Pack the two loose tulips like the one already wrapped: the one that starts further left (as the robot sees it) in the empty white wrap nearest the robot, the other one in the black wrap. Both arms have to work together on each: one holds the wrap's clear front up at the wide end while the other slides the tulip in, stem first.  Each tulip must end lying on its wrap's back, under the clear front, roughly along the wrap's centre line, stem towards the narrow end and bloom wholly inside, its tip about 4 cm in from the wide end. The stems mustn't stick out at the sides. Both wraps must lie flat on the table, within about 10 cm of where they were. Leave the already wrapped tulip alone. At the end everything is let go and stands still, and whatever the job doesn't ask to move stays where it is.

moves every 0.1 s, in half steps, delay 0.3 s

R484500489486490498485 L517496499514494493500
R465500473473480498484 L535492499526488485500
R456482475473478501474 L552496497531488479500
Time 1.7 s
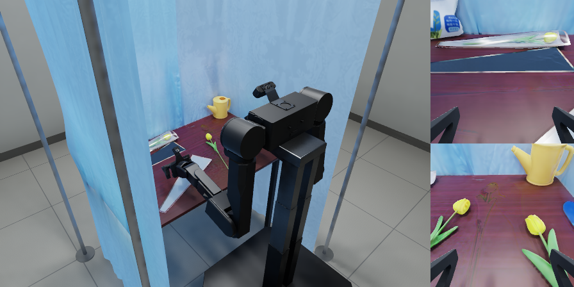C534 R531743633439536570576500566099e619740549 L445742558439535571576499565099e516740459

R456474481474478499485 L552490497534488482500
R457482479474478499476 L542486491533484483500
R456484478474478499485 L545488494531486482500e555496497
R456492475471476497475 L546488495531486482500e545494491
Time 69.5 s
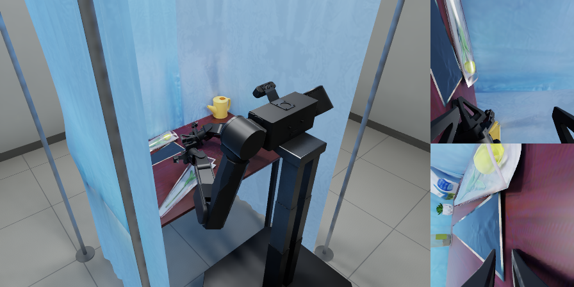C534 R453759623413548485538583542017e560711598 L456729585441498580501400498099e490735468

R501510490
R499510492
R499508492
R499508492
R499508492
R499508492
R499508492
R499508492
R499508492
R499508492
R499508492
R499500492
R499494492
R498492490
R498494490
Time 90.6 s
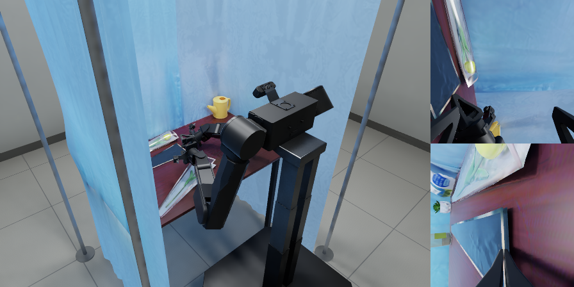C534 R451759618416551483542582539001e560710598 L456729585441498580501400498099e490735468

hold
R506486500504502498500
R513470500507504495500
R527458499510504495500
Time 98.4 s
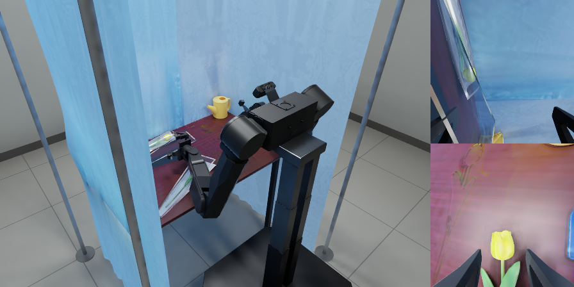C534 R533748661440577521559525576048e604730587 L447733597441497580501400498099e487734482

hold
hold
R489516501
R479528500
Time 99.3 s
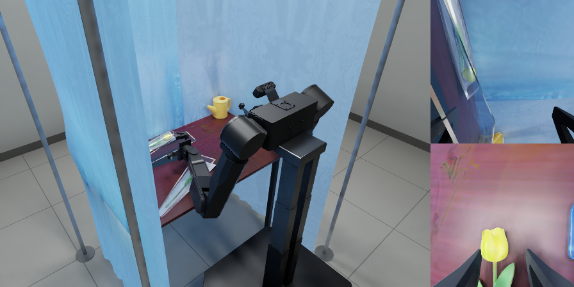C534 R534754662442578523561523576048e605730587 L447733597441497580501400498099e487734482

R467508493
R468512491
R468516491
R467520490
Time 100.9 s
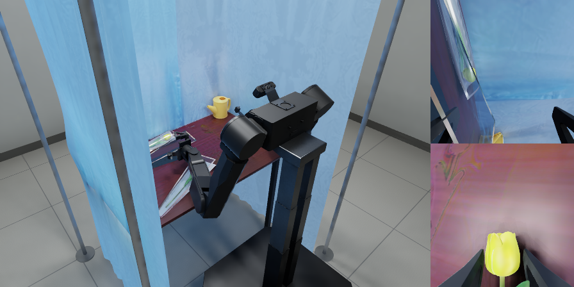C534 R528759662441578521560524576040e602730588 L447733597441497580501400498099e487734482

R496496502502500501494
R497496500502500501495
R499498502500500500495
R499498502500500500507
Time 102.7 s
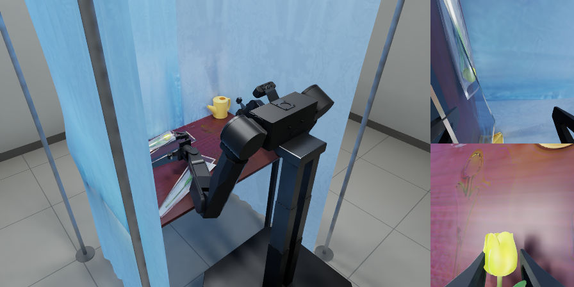C534 R527738660442577527568528568034e597731586 L447733597441497580501400498099e487734482

R519506506
R519506506
R517508504
R513506500
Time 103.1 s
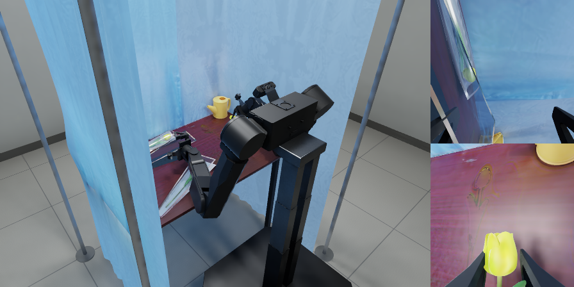C534 R525737660441576527568529568034e596730586 L447733597441497580501400498099e487734482

R504504498
hold
hold
R499498502e500500500
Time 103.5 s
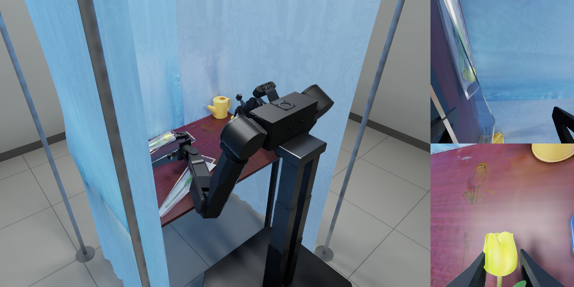C534 R527738661442577527568528568034e597730586 L447733597441497580501400498099e487734482

R493492505500502506500e499500502
R484486507502504513500e499500502
R477480509503506518500e497498503
R467476508502506523500e495498503
R462470510502506525500e493498505
R457464513504510530500e492496506
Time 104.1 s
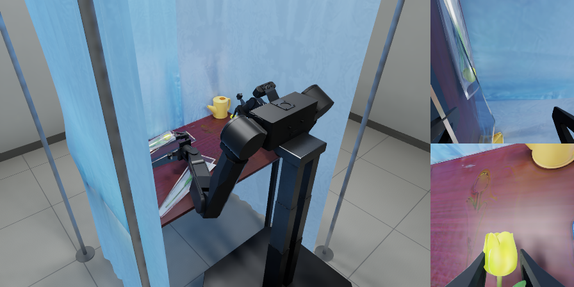C534 R525736662436571530568533566034e597730586 L447733597441497580501400498099e487734482

R454460516503512534500e489496507
R454456516501512535500e486496507
R456452523499518538500e485494508
R455450525496520541500e482494508
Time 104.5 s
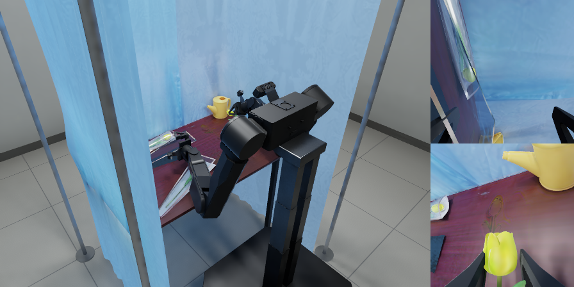C534 R519730665426557536565545562034e597730587 L447733597441497580501400498099e487734482

R456450523497520540500e479494509
R464454527495524540500e479494509
R470460529492526540500e479492509
R474468528489528538500e478494507
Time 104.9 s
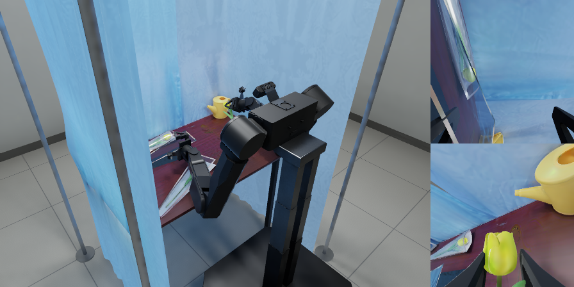C534 R514720670419534548557563552034e596730587 L447733597441497580501400498099e487734482

R479478527486532535500e477494509
R480486523485532532500e475494508
R482498518482530530500e474494506
R484510515479532524500e471494507
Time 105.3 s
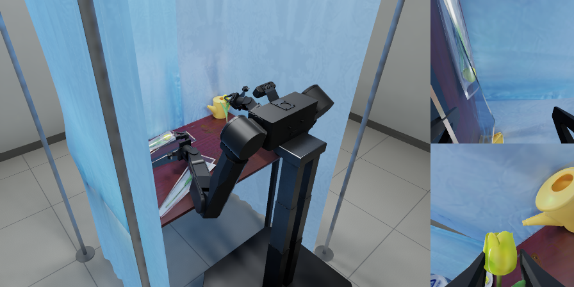C534 R513712679428512568545583533034e594729589 L447733597441497580501400498099e487734482

R488520511476534519500e471492507
R486526504476532516500e471492507
R487530497477530512500e472492505
R488540490475530508500e472492505
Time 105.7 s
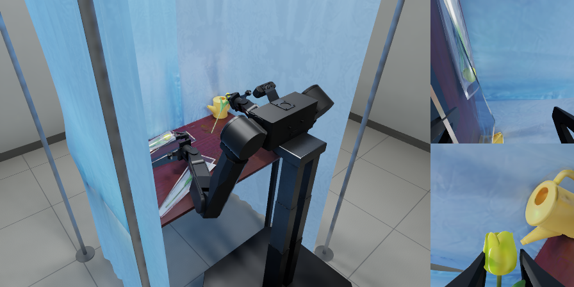C534 R516715684447512584535593508034e593728590 L447733597441497580501400498099e487734482

R489544482475528502500e472492505
R487544475474526496500e472492505
R487542473475524495500e471492507
R483538467478520492500e472492505
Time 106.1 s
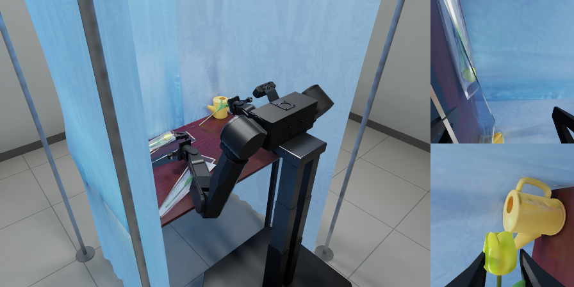C534 R520725684469526592529594483034e590727592 L447733597441497580501400498099e487734482

R486538461478518489500e473492503
R485534459479514487500e475492505
R485526459482512484500e475492505
R486520461485510484500e475492505
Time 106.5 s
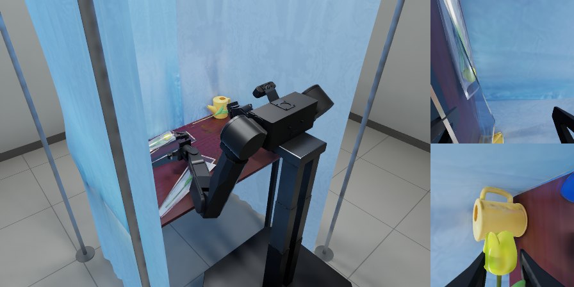C534 R522734680488541590530588464034e589726593 L447733597441497580501400498099e487734482

R483514462486508485500e475494502
R484512463487506484500e475494502
R482508466490502487500e477494502
R481504470491502489500e479494503
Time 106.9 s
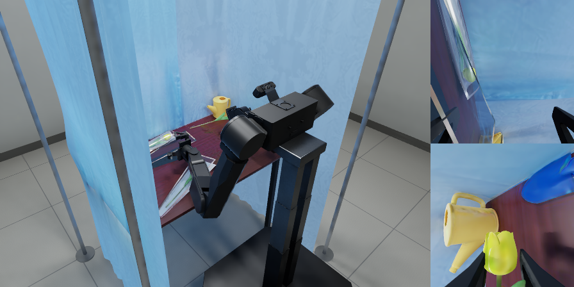C534 R525741672504553585535578449034e587725593 L447733597441497580501400498099e487734482

R481500473492500491500e480494502
R479496482495498493500e480494502
R477494483498498496500e482496500
R476494488e482496500
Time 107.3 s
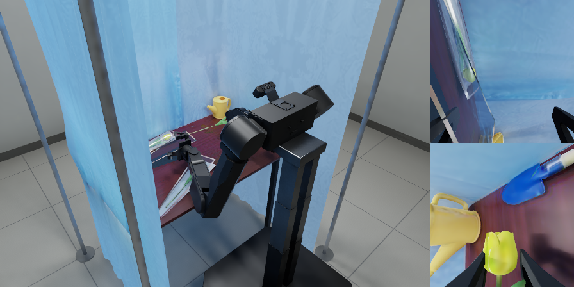C534 R527744666515559580542569441034e586724594 L447733597441497580501400498099e487734482

R474494491e482496500
R475494492
R475494492
R475494492
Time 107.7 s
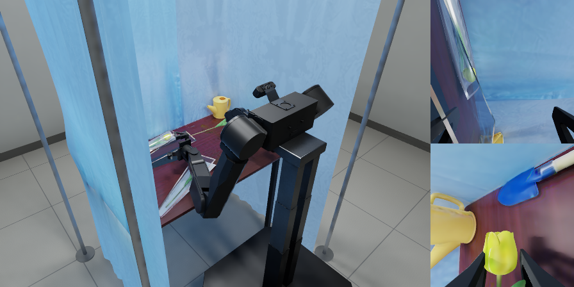C534 R527744665517559579544568441034e585724594 L447733597441497580501400498099e487734482

R481494494
R491498498
hold
hold
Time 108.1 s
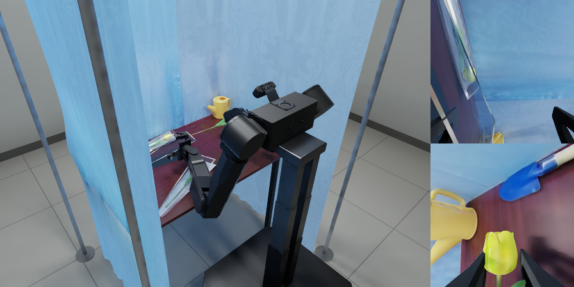C534 R525744664515559579544568441034e584724594 L447733597441497580501400498099e487734482

hold
R491516498498488499500
R487534494498476499500
R482544484502484494500
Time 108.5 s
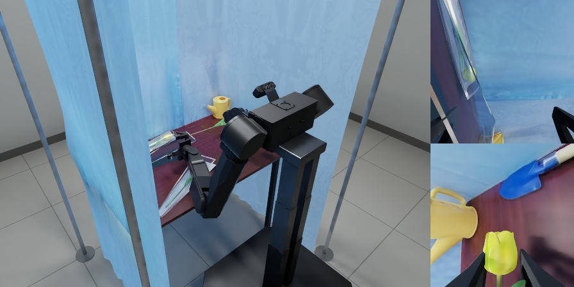C534 R525744664515559579544568441034e584724594 L447733597441497580501400498099e487734482

R492548482505500491500e480520465
R488552474501502490500e468524454
R459550444489500501500
R455528448
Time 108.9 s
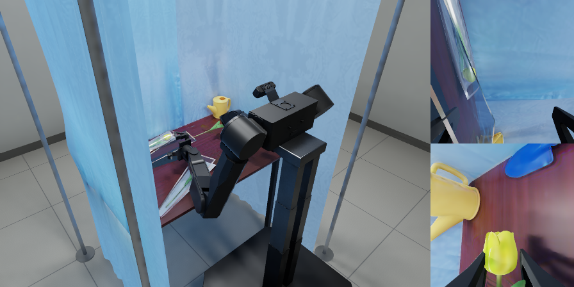C534 R519747664508555583551569449034e582724593 L447733597441497580501400498099e487734482

R452518454
R465514467
R462508467
R457500471
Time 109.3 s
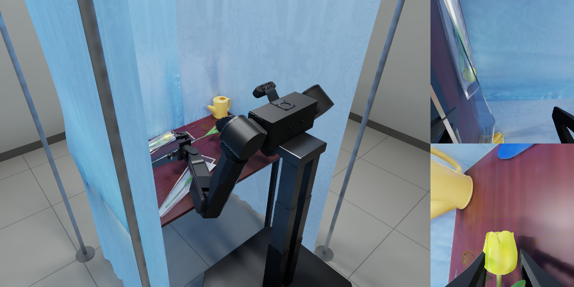C534 R509753654508559580550567446034e575726587 L447733597441497580501400498099e487734482

R439502458499500502500
R453504465
R465504473
R473506479
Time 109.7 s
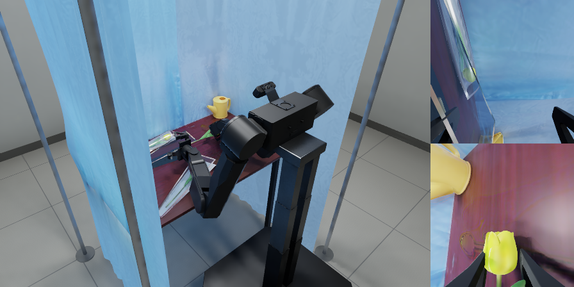C534 R501754648508560580550567445034e569725584 L447733597441497580501400498099e487734482

R462506473
R462504473
R474504481
R492504493
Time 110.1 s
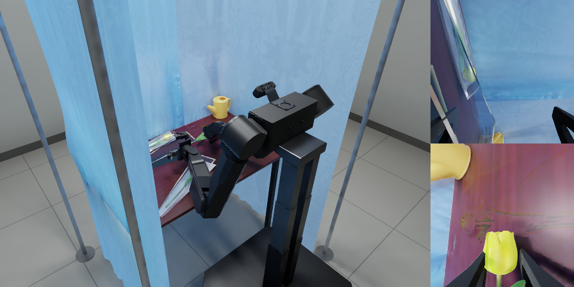C534 R493755642508560579550567445034e562724581 L447733597441497580501400498099e487734482

R494508495500500500500e499496507
R493510496e501496508
R499508502
R506512505500502500500
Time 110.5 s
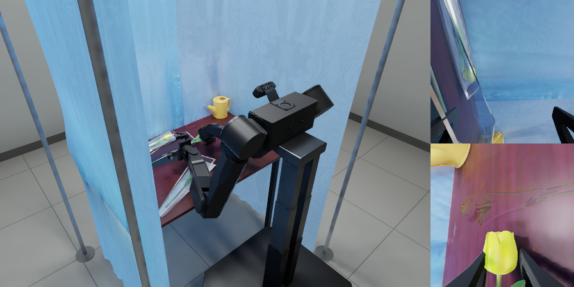C534 R488755637507561579549567444034e558723579 L447733597441497580501400498099e487734482

R502512504
R500516500
R500510500
hold
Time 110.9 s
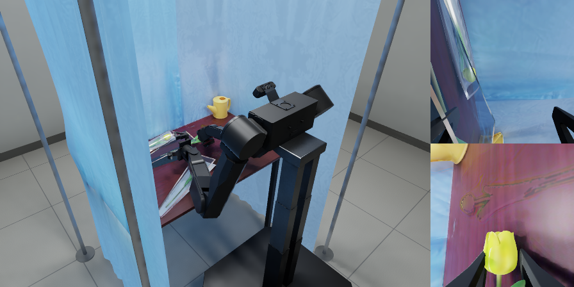C534 R486756637506561579549567444034e557722579 L447733597441497580501400498099e487734482

hold
hold
hold
R499498502500500500514
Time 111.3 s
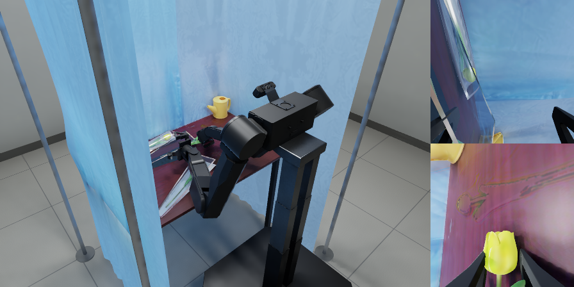C534 R486758637507561579549567444034e557722579 L447733597441497580501400498099e487734482

R497496503500500500508
R497498503
hold
hold
hold
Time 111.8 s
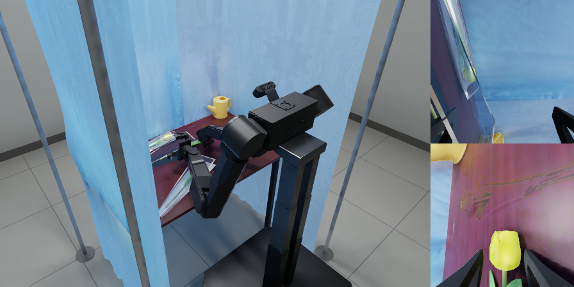C534 R486757637506561579548567444043e556721580 L447733597441497580501400498099e487734482

hold
R518486497
R532474493
R543466492502502504505
R552476492499502502505
R544492504
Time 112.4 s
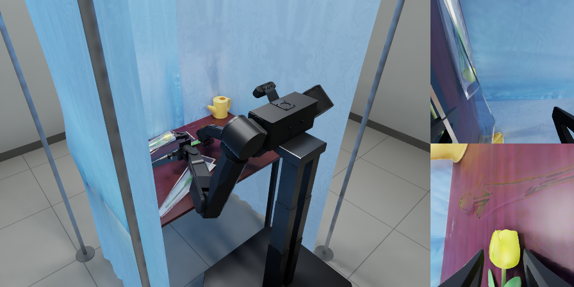C534 R486753636506560579550567445042e557722579 L447733597441497580501400498099e487734482

R529498512
R521506510
R519510508
R520510507
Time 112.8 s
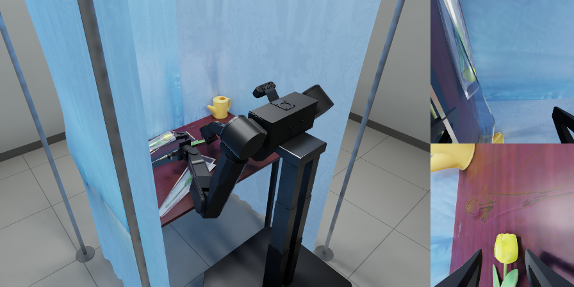C534 R490750634505561579550567445046e560725577 L447733597441497580501400498099e487734482

R520512507
R516510506
R511510502
R504504501
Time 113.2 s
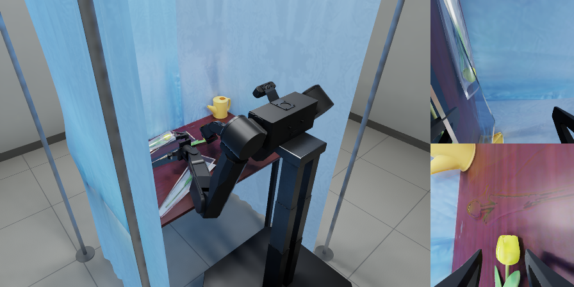C534 R491749635505561579550567445046e561725577 L447733597441497580501400498099e487734482

hold
hold
R502498504502500501500e503502500
R504496514506502505500e506502502
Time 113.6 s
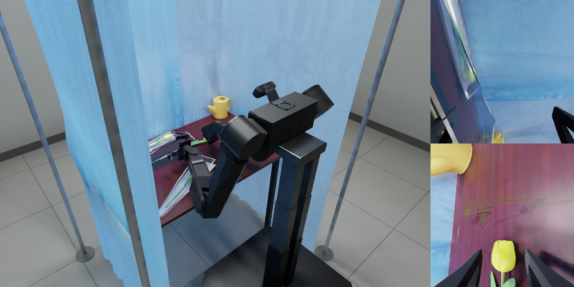C534 R493750635506561579550567445046e562726577 L447733597441497580501400498099e487734482

R507490532513504506500e509500508
R511484549522504505500e512500513
R510476562528502508500e516498519
R511470570533498507500e519498524
R512458579540496508500e522496527
R508446580546492508500e522494529
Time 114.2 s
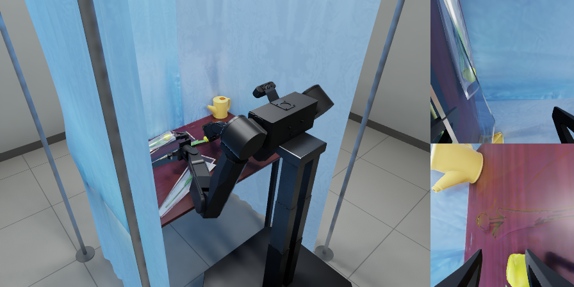C534 R494747642504552585543576451046e564726578 L447733597441497580501400498099e487734482

R499434575549484505500e524494531
R491422569554476501500e527492533
R485412558558470500500e530490536
R476410543559464493500e530488539
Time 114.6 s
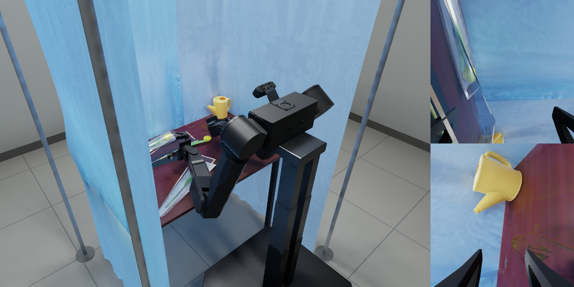C534 R496736660495520598537591483046e570726584 L447733597441497580501400498099e487734482

R465414523560458485500e530486539
R455422501559452480500e530484539
R447442481557448470500e530482539
R447468463554446462500e531482537
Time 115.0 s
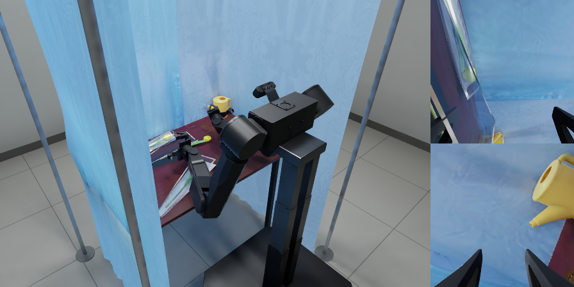C534 R493720667473482595537589527046e576725589 L447733597441497580501400498099e487734482

R451496450551446456500e530480536
R459524441547446451500e528480535
R468552439543448447500e527478533
R484574442538450443500e526478531
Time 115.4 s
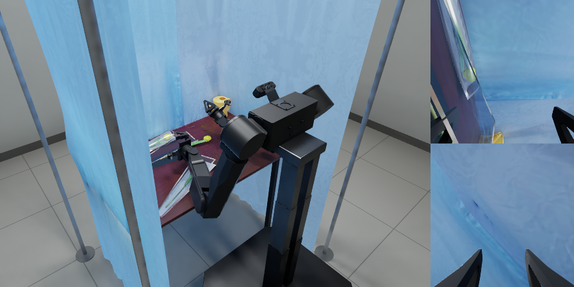C534 R483710660433459563533559574046e584723595 L447733597441497580501400498099e487734482

R500590448534454442500e525478529
R518594457530460444500e523480528
R530596465527464447500e520480525
R538588477523470451500e517482523
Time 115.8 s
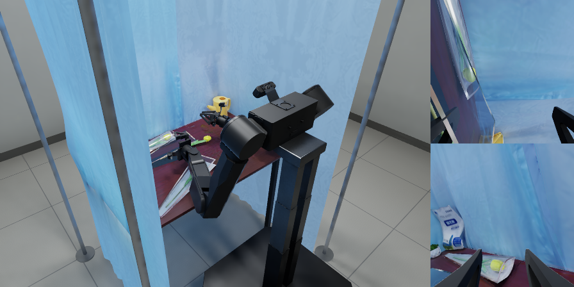C534 R478726643402484515511520597046e591720600 L447733597441497580501400498099e487734482

R539578486519474456500e513482519
R536560492514480465500e508484518
R527540499511486475500e504486514
R516522503509490484500e501490511
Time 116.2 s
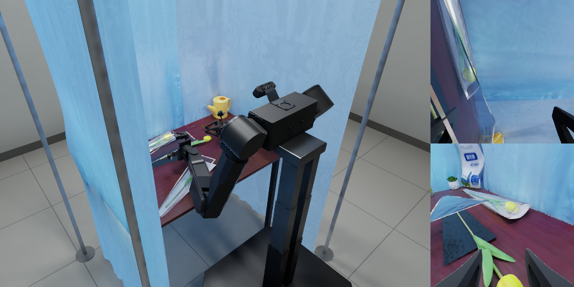C534 R485744635402516493493505600046e596718603 L447733597441497580501400498099e487734482

R501504508505498494500e496492507
R494492510
R495492509
R495494506
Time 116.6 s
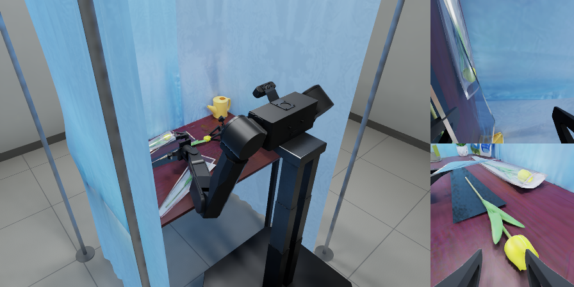C534 R490753633406532485484501599046e598717605 L447733597441497580501400498099e487734482

R495494506
R495494506
R495492506
R497496503
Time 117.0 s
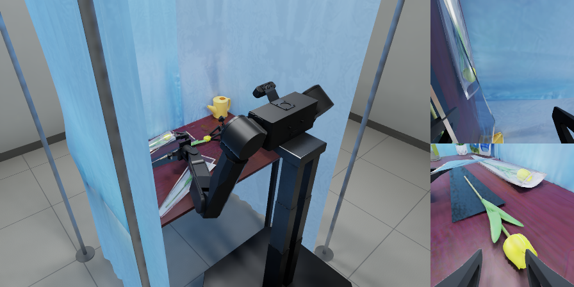C534 R490753633406532485485501599046e598717605 L447733597441497580501400498099e487734482

hold
hold
hold
hold
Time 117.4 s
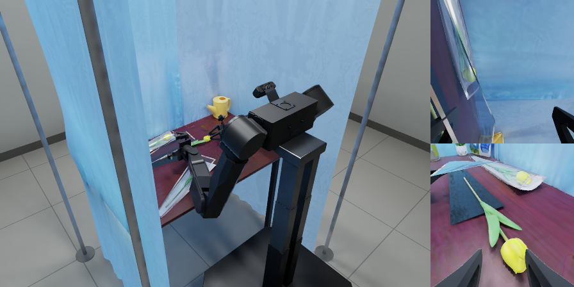C534 R490752634406532485484500599046e597716606 L447733597441497580501400498099e487734482

R498512511498498499500
R493522520
R492518522
R485514508497498500500
R481518497
R481514494
R472506484
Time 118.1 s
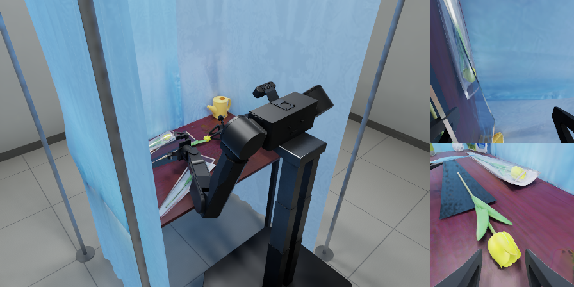C534 R490754639407533485484499599046e594713609 L447733597441497580501400498099e487734482

R469506478
R467504480
R469502481
R470502482
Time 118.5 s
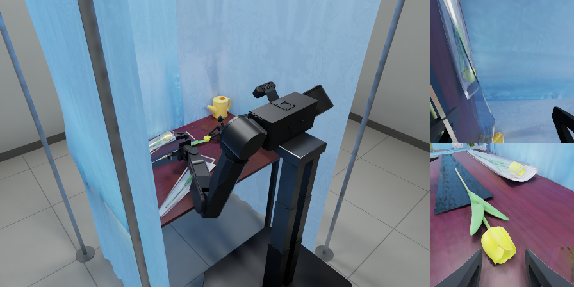C534 R489757640407534485483499599046e591710610 L447733597441497580501400498099e487734482

R469504481
R473502482
R477500483
R482498484
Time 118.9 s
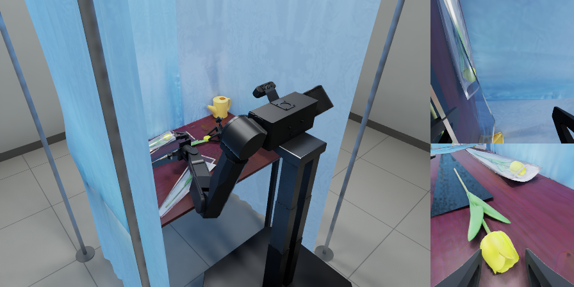C534 R487758639407534485483499599046e588710610 L447733597441497580501400498099e487734482

R483498483
R483496483
R483496483
R486496485
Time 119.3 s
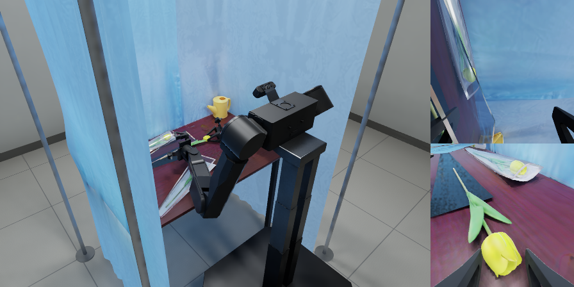C534 R486759639407534485483499599046e587709610 L447733597441497580501400498099e487734482

R492498493
R497498497
hold
hold
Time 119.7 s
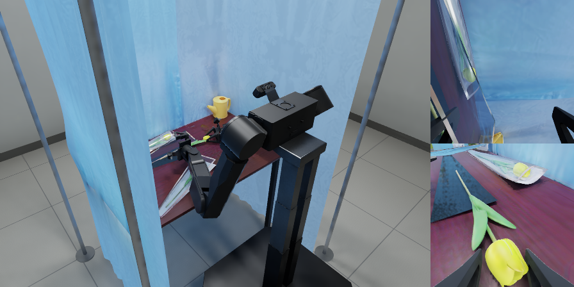C534 R484758637407533483482500598046e586710610 L447733597441497580501400498099e487734482

R498500499500500500495
R498500499500500500495
R498500499500500500494
R500500500500500500494
R500500500500500500494
R502500501500500500494
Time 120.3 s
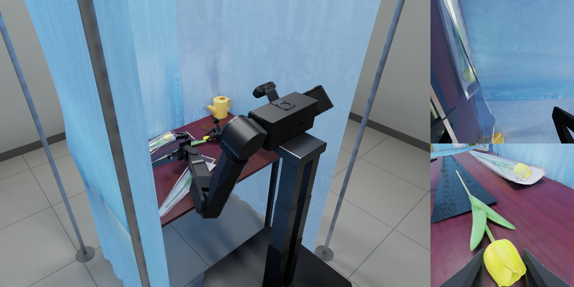C534 R483758637407533483482500598040e585710610 L447733597441497580501400498099e487734482

R502500501500500500494
R502500501500500500495
R502500501500500500495
R500500500500500500507
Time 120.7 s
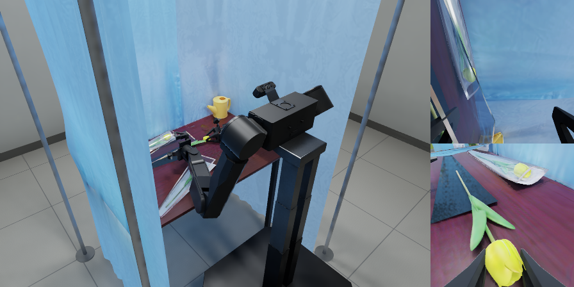C534 R483758637407533483482500598035e585710610 L447733597441497580501400498099e487734482

hold
hold
hold
R500492500503500497500
